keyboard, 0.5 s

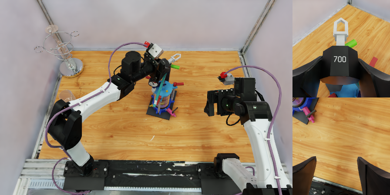R 275 751 381, -25 77 59, 97 15 21, 70. L 65 681 562, 79 14 60, 61 2 -79, 52. Camera 962, -2 86 50, 100 2 0

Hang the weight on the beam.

R> a24 r58 w3 i2 j28 L> d44 s66 i5 e3 l11 x41
